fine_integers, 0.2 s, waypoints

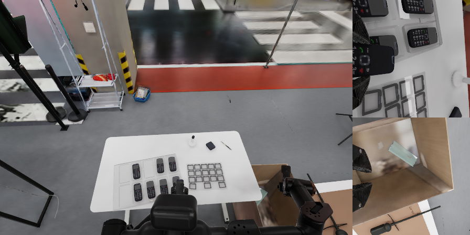R 314 -760 75, 21 -44 -87, -31 -87 37, 18. L 352 -45 62, 71 -7 -70, -10 -100 1, 54. Camera -55 1 1279, 65 -2 -76, -3 -100 1
31428,-75978,7539,26620,-3666,3788,1812,35200,-4472,6238,28560,-1334,11969,5396

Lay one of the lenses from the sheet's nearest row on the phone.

31572,-75319,7565,26693,-3579,3719,2890,35174,-4478,6221,28551,-1327,11978,3038
